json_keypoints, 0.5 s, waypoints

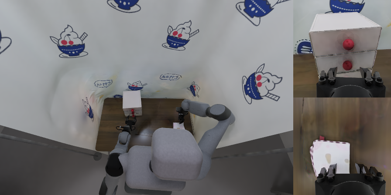R 426 -278 63, -19 -1 -98, 98 7 -19, 50. L 431 212 138, 88 -7 -47, -7 -100 1, 61. Camera -10 60 1362, 47 2 -88, 6 -100 2
{"right": {"points": [448.2, -277.3, 181.1, 391.2, -280.7, 69.9, 460.2, -275.8, 56.7]}, "left": {"points": [325.3, 220.3, 194.3, 427.8, 172.0, 138.0, 433.5, 252.4, 137.0]}}

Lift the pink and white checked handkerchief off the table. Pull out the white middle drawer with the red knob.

{"right": {"points": [443.6, -286.5, 134.8, 405.7, -286.9, 20.0, 433.7, -286.3, 14.4]}, "left": {"points": [357.2, 219.9, 177.8, 461.3, 193.1, 121.2, 464.1, 231.0, 121.1]}}
